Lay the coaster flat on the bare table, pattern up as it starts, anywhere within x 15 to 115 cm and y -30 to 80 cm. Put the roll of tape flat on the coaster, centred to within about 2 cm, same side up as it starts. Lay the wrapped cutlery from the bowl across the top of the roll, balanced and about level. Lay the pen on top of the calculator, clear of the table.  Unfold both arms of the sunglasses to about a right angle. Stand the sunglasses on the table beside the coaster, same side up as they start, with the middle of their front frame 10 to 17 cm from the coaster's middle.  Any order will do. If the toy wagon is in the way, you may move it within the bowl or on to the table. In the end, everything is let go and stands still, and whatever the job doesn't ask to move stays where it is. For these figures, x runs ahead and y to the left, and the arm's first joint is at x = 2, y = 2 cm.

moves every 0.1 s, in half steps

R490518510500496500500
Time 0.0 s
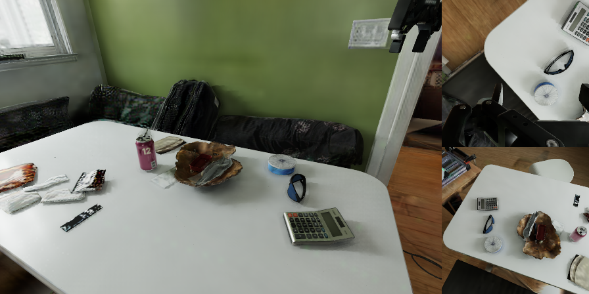C526 R603514392496600502409497459088e651433280

R479536519499494502500
R466558532499490502500
R456572541499486502500
R452578543496484502500
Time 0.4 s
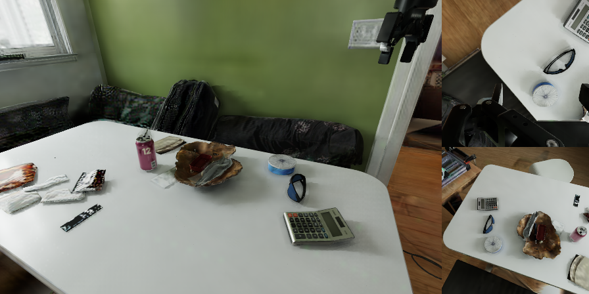C526 R599521396497600502410498455088e648432285

R450580545495484503500
R451578548496484505500
R450574552496484505500
R463548542497488503500
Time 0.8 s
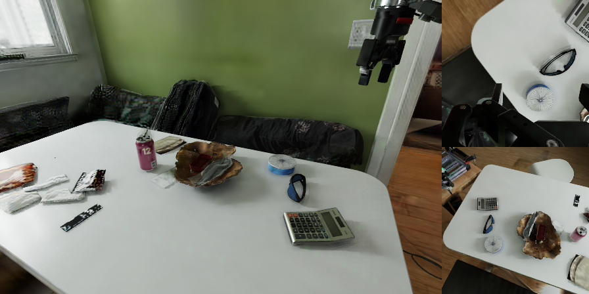C526 R592534400496600500414496450088e642432295

R462548544497488503500
R456550547497486503500
R451560550499484504500
R462546544497488503500
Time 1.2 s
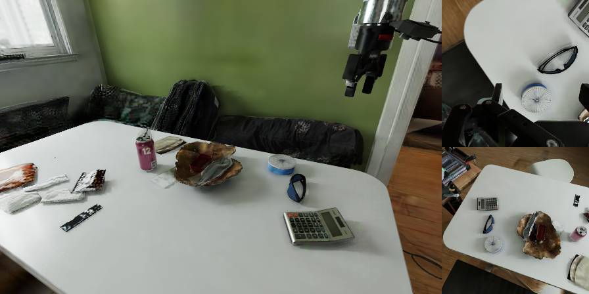C526 R587542405495600499417496445088e636433304

R460552545497488503500
R458556548497486503500
R451564553499484504500
R462550544499488504500
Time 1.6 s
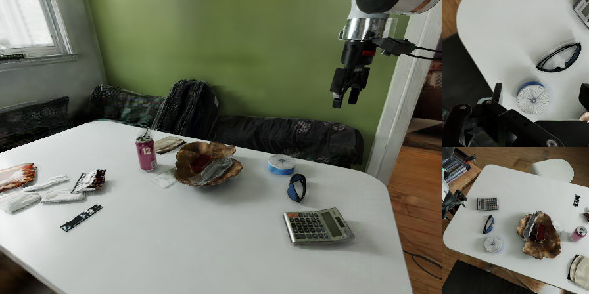C526 R583550409495600497419494441088e631434311

R460554545497488503500
R456558547497486503500
R448564553499484504500
R458550545500488503500
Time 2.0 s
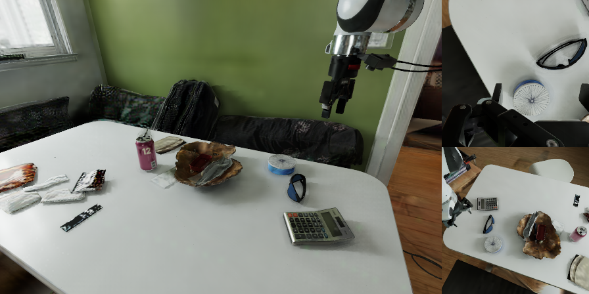C526 R578560414495600496423493436088e624438320

R455556546499488502500
R452558546497486503500
R445566551499484504500
R456550544499488504500
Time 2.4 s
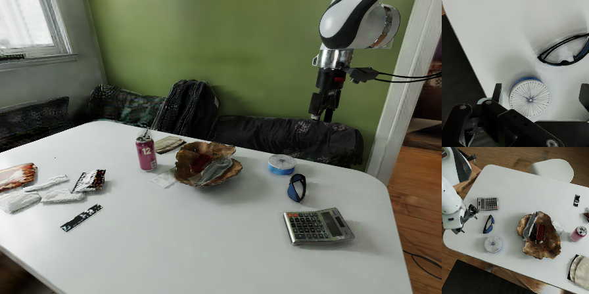C526 R572569419495600494427493432088e618443328

R456556547499488504500
R454560550499486504500
R450566555499484504500
R459552547499488504500
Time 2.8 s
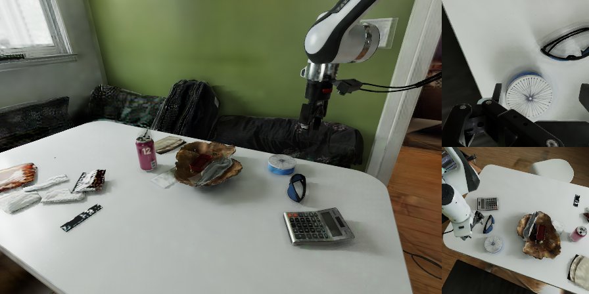C526 R567577423496600493431492428088e612450335

R458556548498488506500
R455560551498488506500
R449568556498486506500
R459552547498488506500
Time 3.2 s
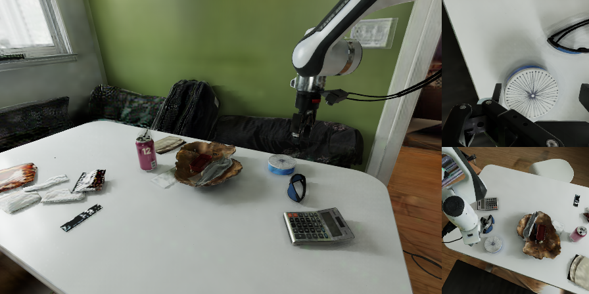C526 R562586428496600492435491424088e608457342

R458552545498488506500
R460548542498490506500
R461544541499490507500
R464540538498490506500
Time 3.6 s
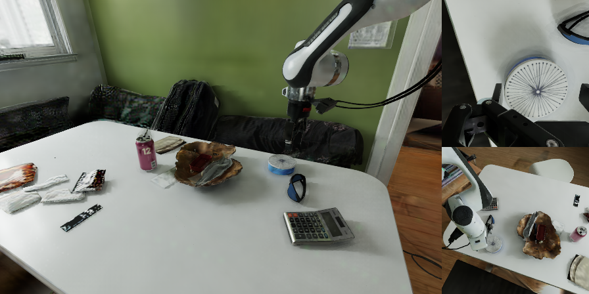C526 R558594432496600492439491422088e605464347

R468534533498492506500
R476520527498494506500
R478514523498494506500
R481510520498494506500
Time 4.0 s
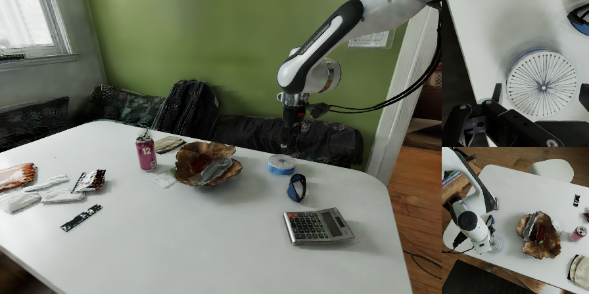C526 R555598435495600492440491420088e603469350

R480510518496494505500
R482512516496494505500
R483512514496494505500
R483514514496494505500
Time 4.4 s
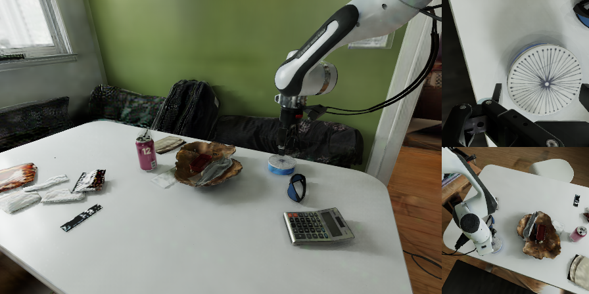C526 R553600437495600492442491419088e602472351

R487508513496496505500
R490504510496496505500
R492498506495498503500
R492496506495498503500
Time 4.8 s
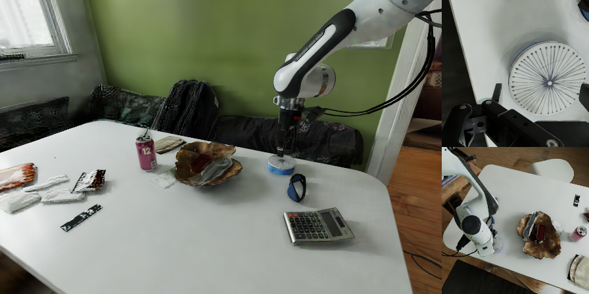C526 R553602438495600492442490419088e602474352

R493494505496498505500
R493494505
R495496503
R496498502
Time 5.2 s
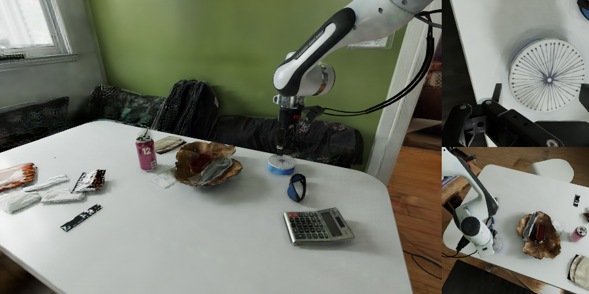C526 R552601438494599491443489419088e602474353

hold
hold
hold
hold
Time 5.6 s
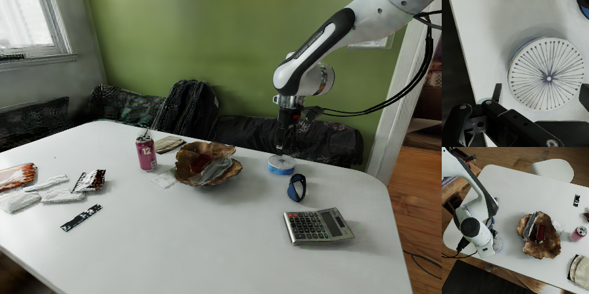C526 R552601438493599490443488419088e602474353

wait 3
R504514498
R507528495
R507540495
R504546498
R503534503
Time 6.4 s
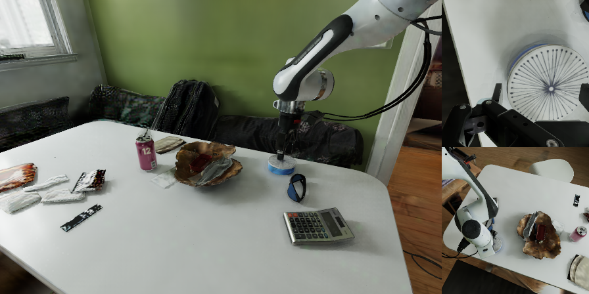C526 R553606437494599488443487419088e602476354

R499520507
R498508509
R495502509
R490500500
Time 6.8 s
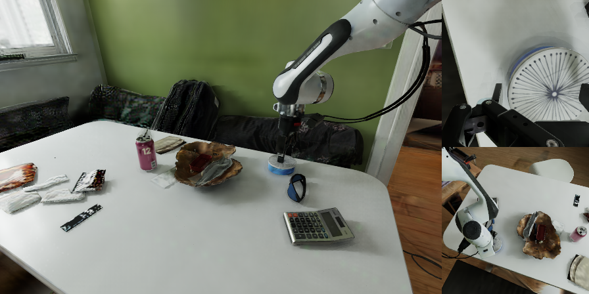C526 R553608437494599488443487419088e602477355

R486500491
R482502480
R482502475
R484502469
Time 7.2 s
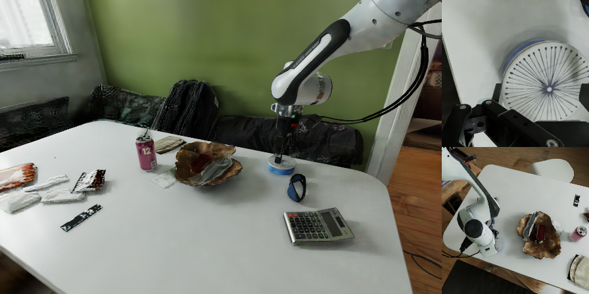C526 R550608435493599489444487418088e601477354

R485500465
R485498462
R485494459
R492496462
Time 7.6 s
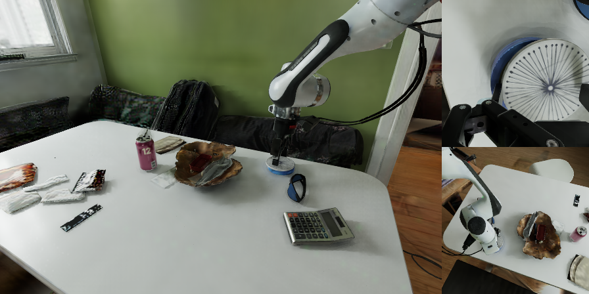C526 R547609433492599489445487417088e600477353

R497496469500506497500
R503486474508506491500
R505478478516506487500
R508462478528504479500
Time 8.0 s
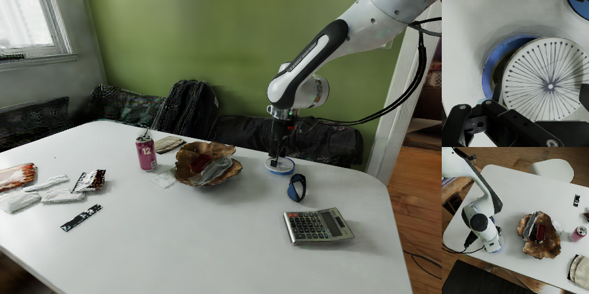C526 R545608432494600493445490417088e598476351

R511448480538504472500
R509440474545504467500
R508440468549504465500
R503452458549504465460
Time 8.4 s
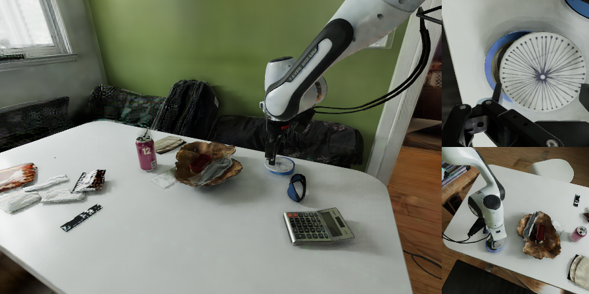C526 R544603431508599510445513417088e591471342

R501464454549506468460
R498474452548506470460
R496480455550504471463
R493484461551502472472
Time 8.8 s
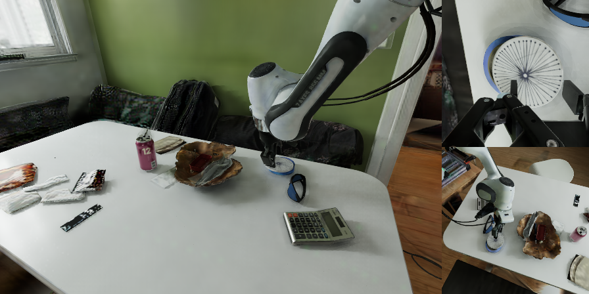C526 R541599423527590535451544425052e580470324

R489488466552502471481
R488494470552502471491
R490496474554502469500
R496504486552502471500
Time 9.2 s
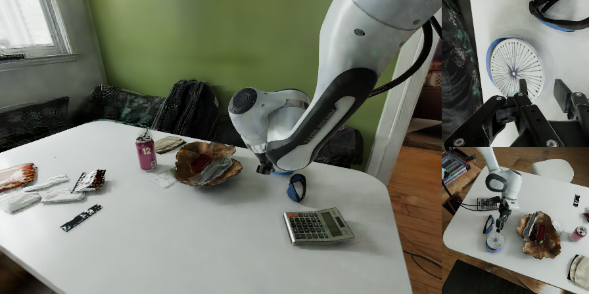C526 R539599417537577552458564435038e571475310

R497512500552502471500
R507516524541502479500
R511516540529500487500
R516510550521500494500
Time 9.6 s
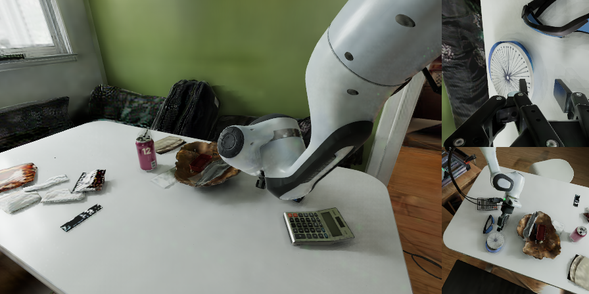C526 R539605415546562564467578447038e564487301

R514496545515502497500
R510492539512502502500
R506492531509500502500
R504492527509500502500
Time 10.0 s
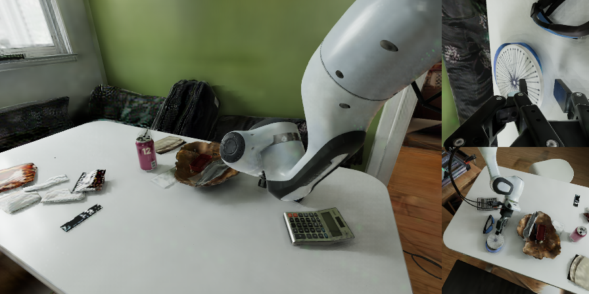C526 R542606420548559565468581450038e563492303

R504496527507498504500
R504498527507498504500
R504500527507498504500
R502496523507498504500
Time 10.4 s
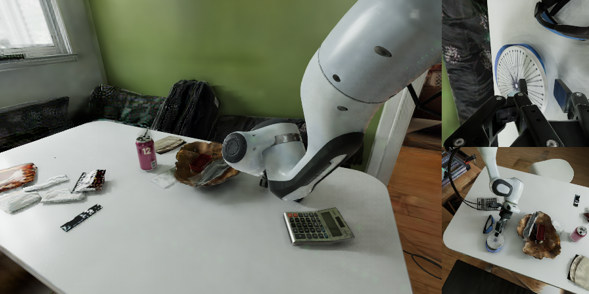C526 R543607422548558565469581451038e563493304

R499494520507498504500
R496492515507498504500
R494490513507498504500
R494488513506498505500
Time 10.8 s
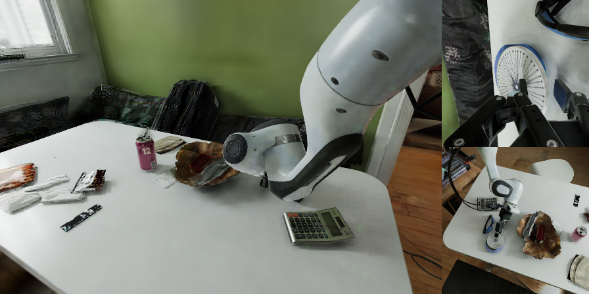C526 R544608422548558566469581451038e563493304

R495488512506500505500
R498490509
R499494504
hold
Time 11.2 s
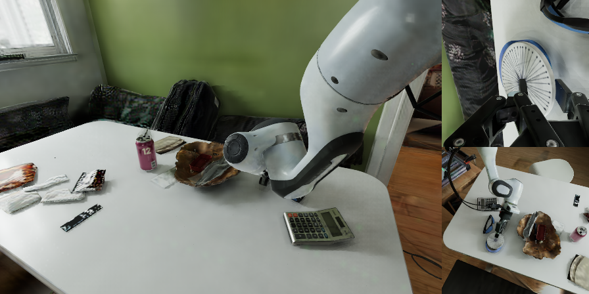C526 R543607424547557567468582453038e563493304

hold
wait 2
R502488501
R503478503
R505466504
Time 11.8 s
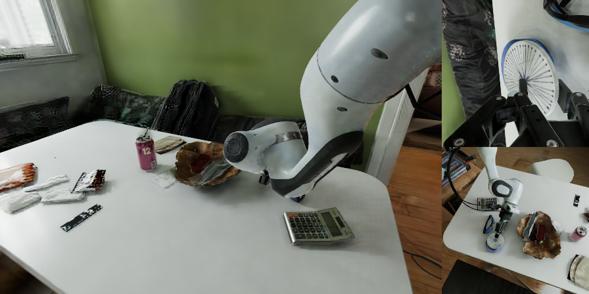C526 R543606425547557568467582454038e563493304

R504456501
R508450499
R514448499
R516460493495500496462
